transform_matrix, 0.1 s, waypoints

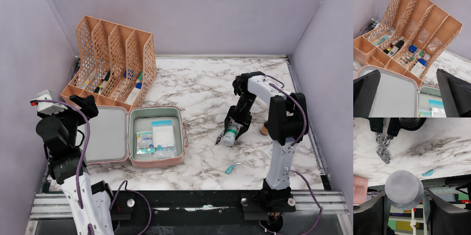R 270 -190 70, -38 18 -91, -44 -90 1, 45. L 267 361 310, 99 12 -6, 13 -91 40, 89. Camera -172 50 968, 50 -1 -87, -1 -100 1
right matrix: 0.816 -0.439 -0.376 0.270 -0.403 -0.898 0.176 -0.190 -0.415 0.008 -0.910 0.070; gripper: 0.045
left matrix: 0.005 0.132 0.991 0.267 0.404 -0.907 0.119 0.361 0.915 0.400 -0.058 0.310; gripper: 0.089

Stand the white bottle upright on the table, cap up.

right matrix: 0.868 -0.422 -0.261 0.272 -0.417 -0.906 0.077 -0.200 -0.269 0.042 -0.962 0.077; gripper: 0.038
left matrix: 0.010 0.121 0.993 0.267 0.404 -0.908 0.106 0.361 0.915 0.400 -0.058 0.310
